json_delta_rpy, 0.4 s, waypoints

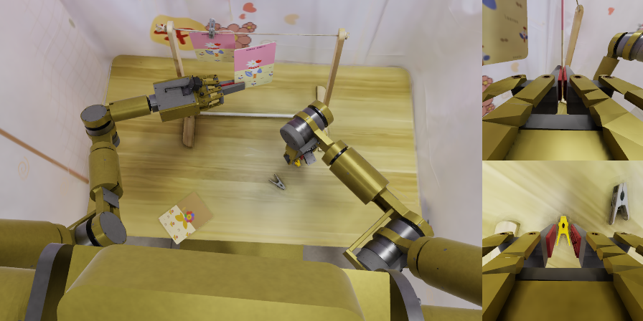R 421 -151 31, 1 1 -100, -55 83 1, 23. L 511 35 303, 34 -94 -6, -91 -35 21, 1. Camera 66 -11 1170, 28 2 -96, 9 -100 0

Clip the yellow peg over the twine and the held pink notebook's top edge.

{"right": {"position": {"x": -1.7, "y": -0.4, "z": -9.0}, "rotation": {"roll": -0.2, "pitch": 0.1, "yaw": -0.1}, "grip": 0.20}, "left": {"position": {"x": 0.2, "y": 0.1, "z": 0.2}, "rotation": {"roll": 0.0, "pitch": 0.1, "yaw": 0.2}, "grip": 0.00}}
